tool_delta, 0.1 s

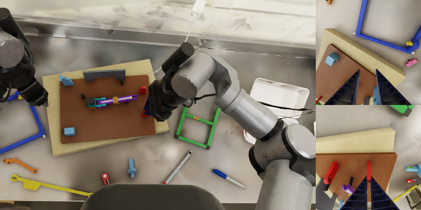R 72 788 248, -26 96 -4, 14 0 -99, 8. L -247 777 261, 8 98 -16, -70 17 69, 35. Camera 878, 13 94 32, 99 -14 0

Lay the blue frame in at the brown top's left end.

R500500500500500500492 L505505507501501480501
